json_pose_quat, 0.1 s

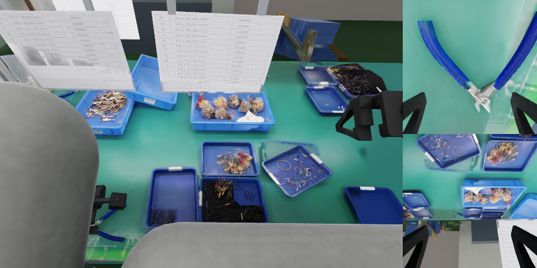R 320 -242 410, 54 3 -84, -3 100 2, 90. L 286 372 41, 2 0 -100, -99 -14 -2, 89. Base. Camera 62 58 665, 68 0 -74, 1 -100 1
{"right": {"position": [0.320, -0.242, 0.410], "rotation": [0.281, -0.011, 0.960, 0.013], "gripper": 0.090}, "left": {"position": [0.286, 0.372, 0.041], "rotation": [0.006, -0.755, 0.656, -0.006], "gripper": 0.089}, "base": [0.000, 0.000, 0.000]}

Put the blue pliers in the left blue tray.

{"right": {"gripper": 0.089}, "left": {"position": [0.283, 0.371, 0.039], "rotation": [0.007, -0.765, 0.644, -0.006]}}
